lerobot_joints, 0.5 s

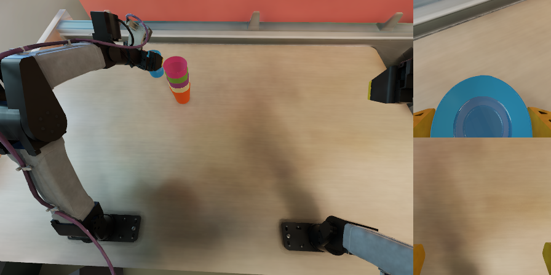R joints -13 78 97 -84 -6 -10, 274 -354 304, 45 0 -89, -2 -100 -1, 93. L joints -1 126 96 -11 21 16, 589 244 113, 70 -36 -61, -45 -89 1, 71. Camera 55 5 559, 41 3 -91, 4 -100 -1
{"right_j1.pos": -12.8, "right_j2.pos": 77.5, "right_j3.pos": 97.4, "right_j4.pos": -83.6, "right_j5.pos": -5.8, "right_j6.pos": -10.2, "right_grip.pos": 100, "left_j1.pos": -0.8, "left_j2.pos": 126.0, "left_j3.pos": 95.9, "left_j4.pos": -10.9, "left_j5.pos": 20.9, "left_j6.pos": 16.3, "left_grip.pos": 77}

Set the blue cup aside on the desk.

{"right_j1.pos": -12.8, "right_j2.pos": 77.5, "right_j3.pos": 97.4, "right_j4.pos": -83.6, "right_j5.pos": -5.8, "right_j6.pos": -10.2, "right_grip.pos": 100, "left_j1.pos": 0.3, "left_j2.pos": 128.5, "left_j3.pos": 93.3, "left_j4.pos": -4.3, "left_j5.pos": 20.8, "left_j6.pos": 15.8, "left_grip.pos": 74}
